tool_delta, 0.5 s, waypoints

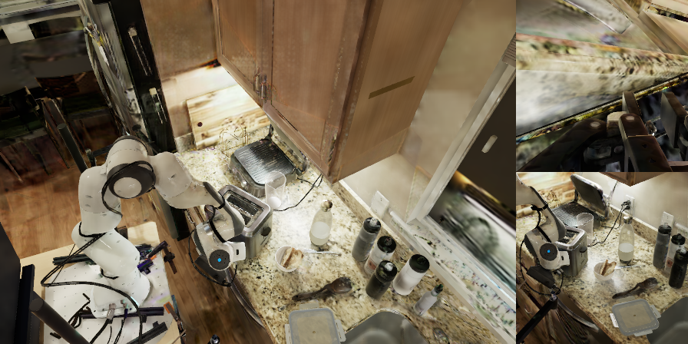R -146 1297 748, -6 80 60, -75 -43 50, 23. Camera 1340, 0 74 67, 100 0 0

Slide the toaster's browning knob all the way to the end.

R489500506501500500501
